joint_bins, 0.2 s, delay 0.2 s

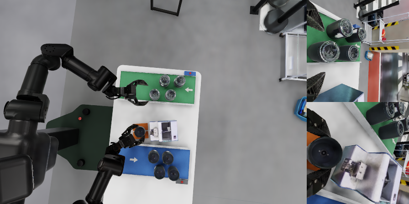R joints -51 -14 77 -92 -77 35 -45, 468 155 64, 57 43 -71, 60 -80 0, 69. L joints 16 64 3 -120 78 24 38, 501 396 151, 81 12 -57, 14 -99 0, 94. Camera 542 259 1283, -2 8 -100, 99 11 -1

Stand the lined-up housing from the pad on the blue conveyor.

125 124 122 117 118 135 118 76 118 124 119 135 123 129 125 254
